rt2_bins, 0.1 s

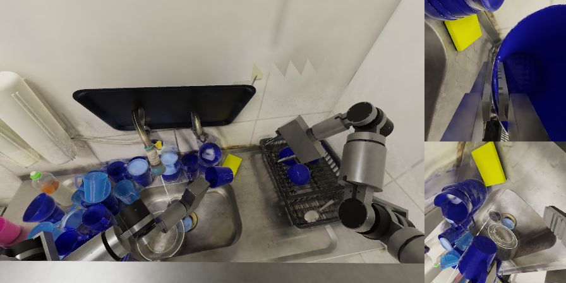R 518 -241 371, 22 52 -83, -64 -57 -52, 78. L 430 0 291, 75 -56 -35, 18 -35 92, 4. Base. Camera 81 -2 923, 66 0 -75, 0 -100 0

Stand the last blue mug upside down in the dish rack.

0 124 137 135 132 131 127 0 130 124 134 115 123 130 255 128 128 128
